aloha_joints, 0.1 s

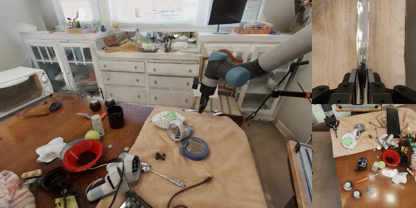R joints -217 -69 115 -140 -84 -53, 530 -200 58, 12 4 -99, 28 -96 0, 9. Camera 370 510 511, 46 -72 -52, -85 -53 -1
[-3.786, -1.203, 2.004, -2.445, -1.470, -0.924, 0.11]

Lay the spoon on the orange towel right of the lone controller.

[-3.787, -1.168, 2.018, -2.493, -1.470, -0.924, 0.00]
